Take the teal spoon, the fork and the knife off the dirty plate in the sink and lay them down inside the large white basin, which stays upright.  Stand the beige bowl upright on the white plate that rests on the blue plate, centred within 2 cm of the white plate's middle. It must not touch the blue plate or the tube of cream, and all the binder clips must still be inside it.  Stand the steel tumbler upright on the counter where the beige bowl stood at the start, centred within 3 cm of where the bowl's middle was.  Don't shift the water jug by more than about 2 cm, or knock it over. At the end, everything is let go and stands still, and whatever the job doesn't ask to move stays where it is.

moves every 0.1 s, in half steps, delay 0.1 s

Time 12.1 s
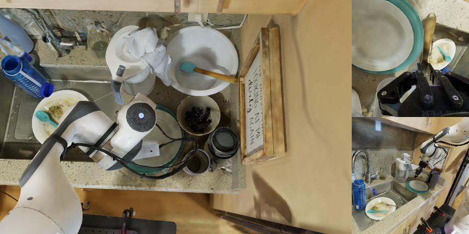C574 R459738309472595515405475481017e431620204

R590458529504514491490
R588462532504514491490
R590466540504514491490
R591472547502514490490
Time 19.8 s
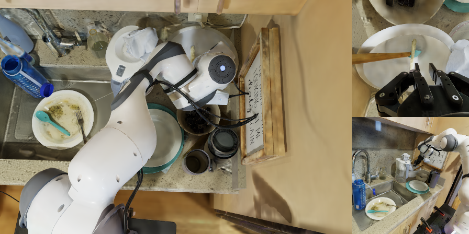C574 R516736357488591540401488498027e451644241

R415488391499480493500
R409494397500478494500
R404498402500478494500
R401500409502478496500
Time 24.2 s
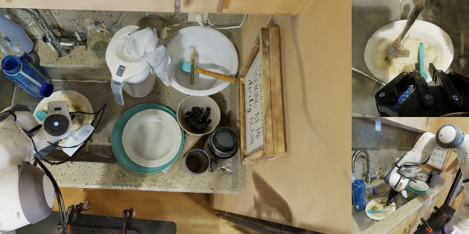C574 R385796323470593520438496422027e414645249

R464524513504488495500
R469520511504490495500
R474516511502490494500
R476512510502490494500
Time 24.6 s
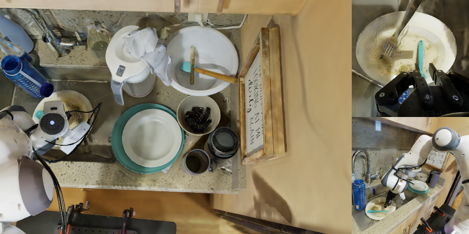C574 R381800324470594519440498420027e412649252

R478510510502492494500
R477510508503492497500
R480510507503494497500
R484508506503494497500
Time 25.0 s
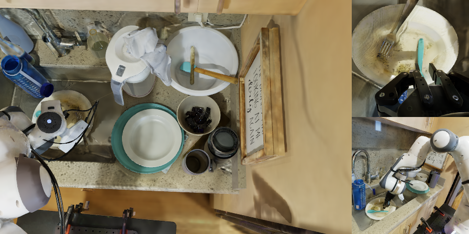C574 R378802325471594519442498418027e410651253

R487504505503494497500
R488500504503494497500
R490498504503494497500
R490496502503496497500
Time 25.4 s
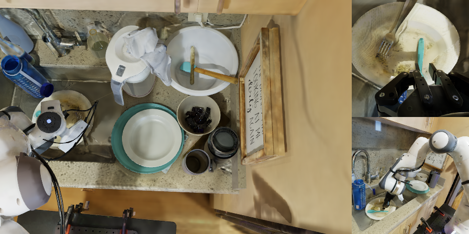C574 R378803326471594518442498418027e410652254

R492496503503496497500
R491496501
R494498500
hold
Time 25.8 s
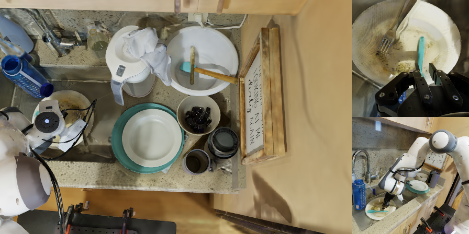C574 R377803326472594519444500417027e409652254

hold
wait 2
R495520502
R489536506
R485548509500498500500
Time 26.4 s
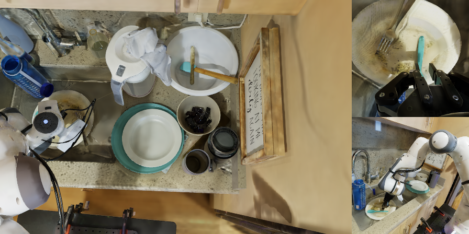C574 R376804326472594519444500417027e409653255

R486550514
R489546515
R491536516
R496524516
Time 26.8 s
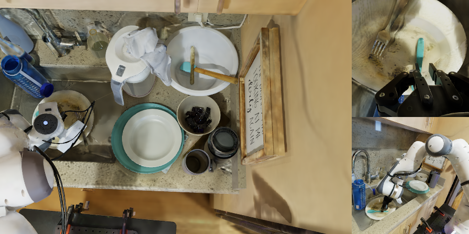C574 R374810326473594519444500417027e408657257

R496518514
R496516514
R497518512
R495520511
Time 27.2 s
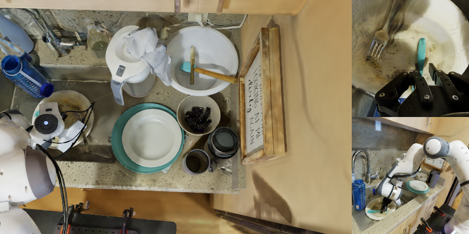C574 R373813327473594519443500418027e408661259

R495518511
R498514510
R501508509
R501504507
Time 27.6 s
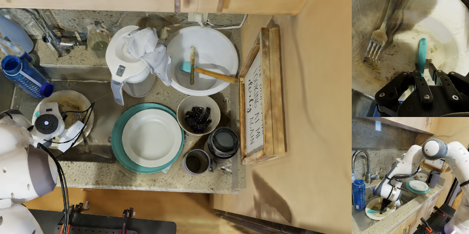C574 R372815328473594519443500418027e408663260

R501502507
R501500507
R502500505
hold
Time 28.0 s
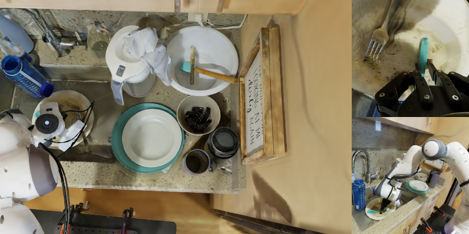C574 R373815328472594519444500417027e408663261

hold
hold
hold
R498500499499500502473
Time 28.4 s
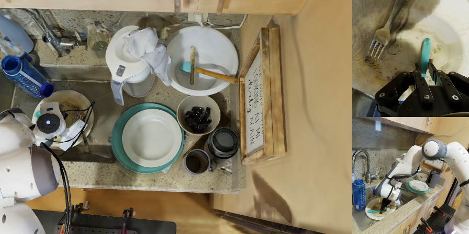C574 R373815329472594519445501416027e409664261

R498500499499500502473
R500500500499500502476
R501500498499500502485
R499498497499500502485
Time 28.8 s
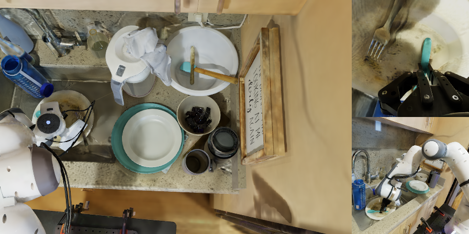C574 R373815329472594519445501416014e409664261

R499498497497500501485
R499452497
R499404497
R499406497
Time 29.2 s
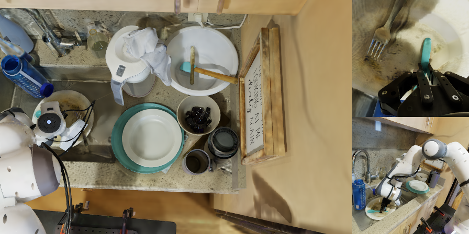C574 R373814329471594519445500416014e409663260

R500420489
R503450477
R508476471
R509488473495502496490
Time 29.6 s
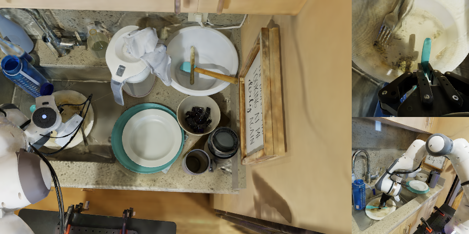C574 R372805331470593520446500416014e407656256

R506490481
R502488490
R499490497
R499494502
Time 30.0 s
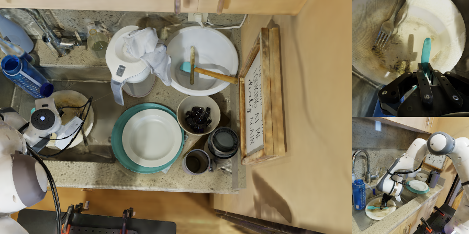C574 R373804328472594518445500417014e407654254

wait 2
R499504502
R499504502
R499504502
R499504502
R499504502
R499504502
R499504502
R516488494498504504490
R530470484498508506490
R562438470495518513490
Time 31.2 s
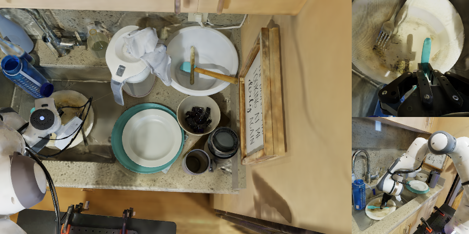C574 R374803328472594519444499417014e409651253

R585406453492526518490
R603382441491530522490
R610368433491532522490
R576396443496522516490
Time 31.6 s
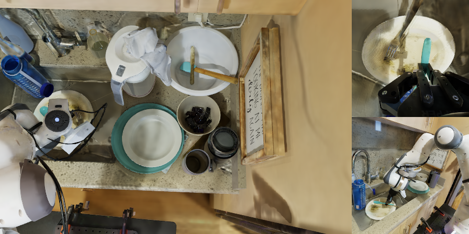C574 R388792323466592518433490427014e416643247

R576400438494522515490
R579402435491526516490
R596396432490532518490
R611388431490536518490
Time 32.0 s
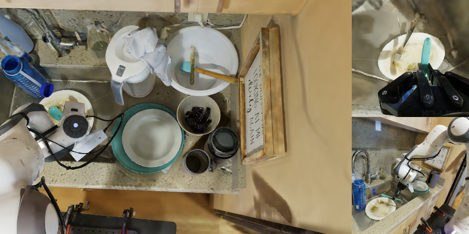C574 R401780316462590518425481436014e422632234

R615386431491536516490
R614390430490534513490
R610396433489532511490
R607402436489532511490
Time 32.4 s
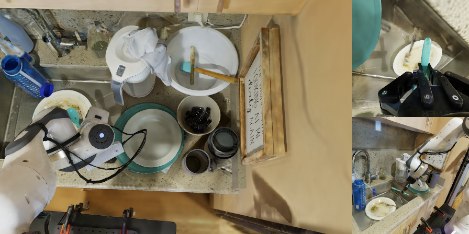C574 R420766308458589521417472451014e426624219

R598412448490530509490
R588422454492526508490
R578432463493524506490
R577438471492524503490
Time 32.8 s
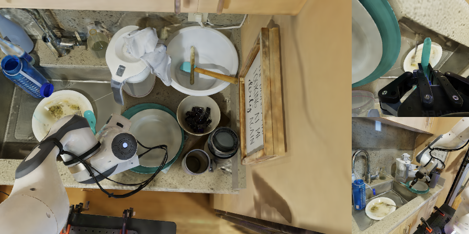C574 R435756301457588522413466465014e428620207

R577440476492524503490
R580442479492522503490
R583440487492522503490
R588440498493524501490
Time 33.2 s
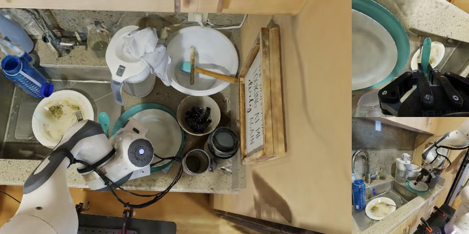C574 R446749297458588522410463477014e429619200

R589440505493524501490
R589444515493522501490
R591446521492522503490
R591448527490522502490
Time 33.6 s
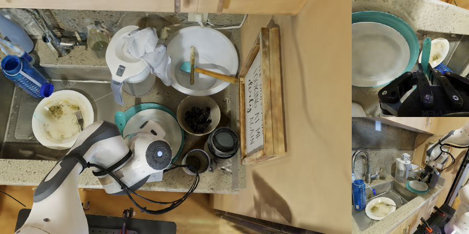C574 R459742296460589523408462489014e430619198

R593454537491522501490
R594462544489522500490
R594468550489520500490
R593472558489520500490
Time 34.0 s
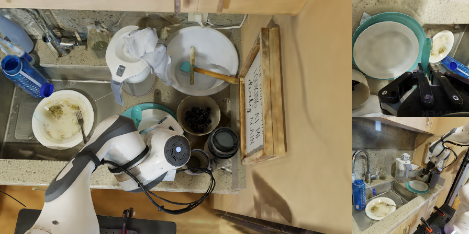C574 R471736300463589524408461501014e432619201

R592474564489518500490
R591476568490518498490
R588480576488516497490
R585484581489516495490
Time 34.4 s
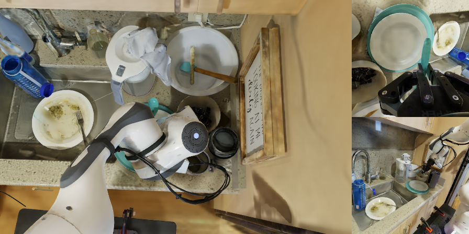C574 R483732307466591524408462512014e436621207

R584486585489516495490
R580488588490514494490
R578492593490514494490
R576494594490514492490
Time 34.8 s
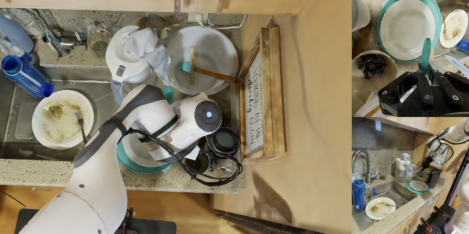C574 R493729317470593523409465521014e441625216

R571498599490512492490
R565500603491512490490
R562502606491510490490
R556508610492510488490
